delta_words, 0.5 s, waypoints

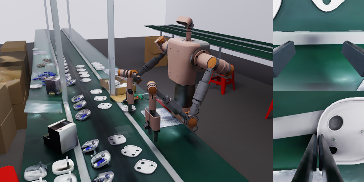R -51 817 1815, 0 100 0, -19 0 98, 2. L 95 766 1316, 2 100 0, -33 1 94, 78. Camera 843, 0 34 94, 100 0 0

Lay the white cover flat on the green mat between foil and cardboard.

R up 16 tipaway 0 close 2 L right 2 down 1 near 1 tipaway 0
